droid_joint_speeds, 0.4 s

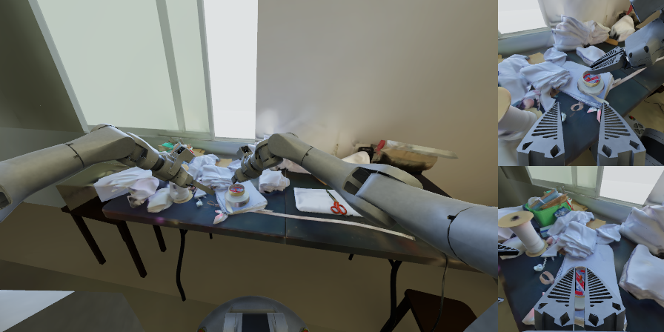R joints -24 -11 -55 -64 62 -53 -16, 505 83 123, 61 37 -70, 51 -86 0, 21. L joints 30 62 53 -93 -56 51 -26, 422 218 140, 50 -44 -74, -66 -75 0, 97. Base. Camera -238 25 592, 89 0 -46, 0 -100 0

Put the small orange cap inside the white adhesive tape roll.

[-0.18, -0.27, 0.34, -0.74, 0.38, -0.44, -0.50, 0.30, 0.00, 0.00, 0.00, 0.00, 0.00, 0.00, 0.00, 0.18, 0.000, 0.000, 0.000]
